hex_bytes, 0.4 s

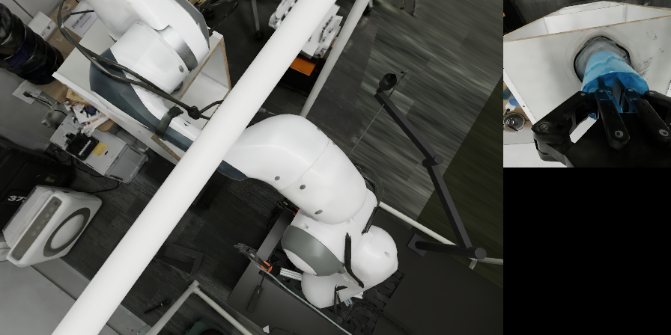R -216 674 340, -13 99 11, -65 0 -76, 17. Camera 1224, 0 99 17, 100 0 0

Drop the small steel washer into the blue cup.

8157F1805805807809F6B
